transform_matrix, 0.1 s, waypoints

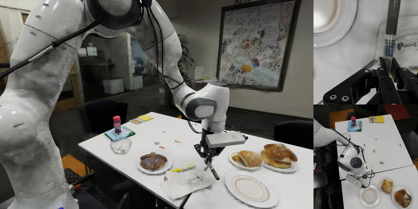R 499 -307 90, 5 4 -100, -67 74 0, 15. Camera -99 -463 534, 78 55 -29, 57 -82 -3
matrix: -0.738 -0.673 0.049 0.499 -0.671 0.740 0.043 -0.307 -0.065 -0.001 -0.998 0.090; gripper: 0.015

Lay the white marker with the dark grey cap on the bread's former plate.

matrix: -0.722 -0.688 0.074 0.518 -0.684 0.726 0.067 -0.356 -0.100 -0.002 -0.995 0.075; gripper: 0.000
